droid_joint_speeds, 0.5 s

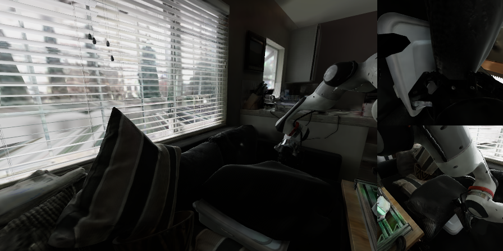R joints -66 58 16 -97 22 110 -69, 394 -271 377, 7 81 -58, -5 59 81, 68. Camera 218 712 858, 66 -72 -22, -74 -67 -2

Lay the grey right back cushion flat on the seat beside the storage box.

[-0.04, -0.08, -0.03, 0.18, -0.03, -0.21, 0.08, 0.22]
